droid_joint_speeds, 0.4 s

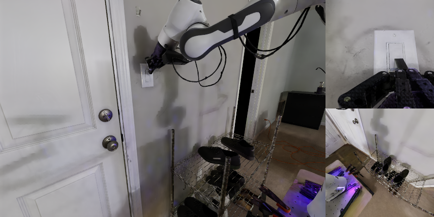R joints -7 1 31 -105 -31 151 41, 683 274 542, 76 6 -64, -8 100 0, 0. Camera 70 629 533, 79 -55 -27, -58 -82 -3

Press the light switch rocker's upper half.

[0.01, 0.10, 0.00, 0.11, -0.06, -0.03, 0.01, 1.00]
